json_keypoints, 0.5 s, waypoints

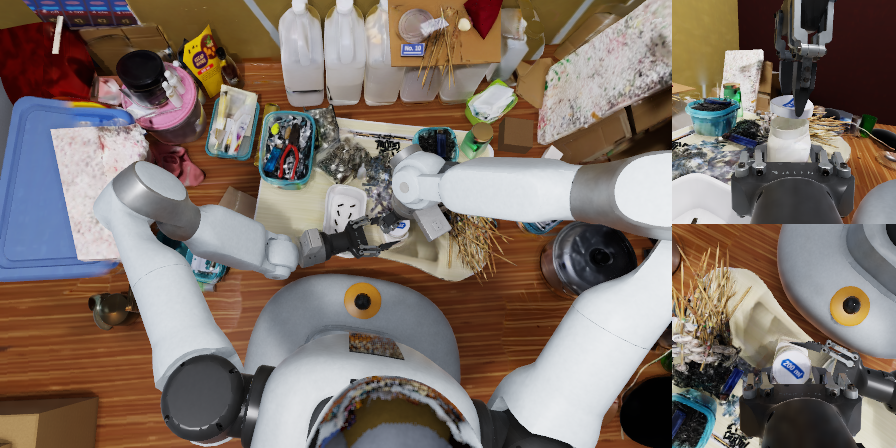R 369 -55 140, 0 0 -100, -61 79 0, 56. L 368 -55 71, 38 -89 -24, -91 -40 6, 58. Camera 112 54 1128, 23 3 -97, 13 -99 0
{"right": {"points": [369.0, -55.1, 259.9, 392.2, -85.4, 139.9, 345.3, -25.0, 140.0]}, "left": {"points": [321.9, 52.5, 100.0, 332.1, -70.4, 73.5, 403.0, -38.9, 69.0]}}

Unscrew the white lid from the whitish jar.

{"right": {"points": [369.4, -61.1, 263.9, 380.5, -75.0, 143.9, 358.6, -47.2, 143.9]}, "left": {"points": [322.1, 54.3, 101.6, 323.3, -72.0, 74.0, 411.3, -33.3, 68.5]}}
